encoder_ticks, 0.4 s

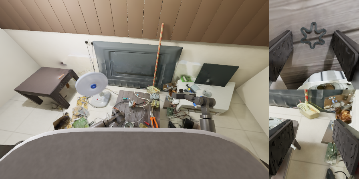R joints 112 -76 -85 -87 17 65 -7, 599 -419 260, 71 2 -70, 2 -100 -1, 43. L joints -94 -101 142 -68 2 80 -122, 351 136 13, -1 -1 -100, 93 -36 -1, 47. Torso joints 137. Base. Camera 60 -4 998, 62 0 -78, 0 -100 0
3319,1179,1080,1061,2246,2785,1964,43,973,900,3664,1273,2074,2954,656,47,137,0,0,2048

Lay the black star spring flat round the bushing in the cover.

3319,1179,1080,1061,2246,2785,1964,42,972,900,3665,1269,2074,2953,656,47,137,0,0,2045
